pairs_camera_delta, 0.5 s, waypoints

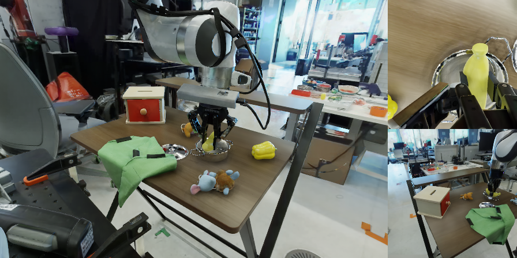R 44 42 623, -5 92 40, -93 -19 32, 28. Camera 325, 3 -92 -40

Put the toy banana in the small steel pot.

position x=+10 y=+8 z=+12 rotation rx=+0.0 ry=+0.0 rz=-1.2 grip=+14
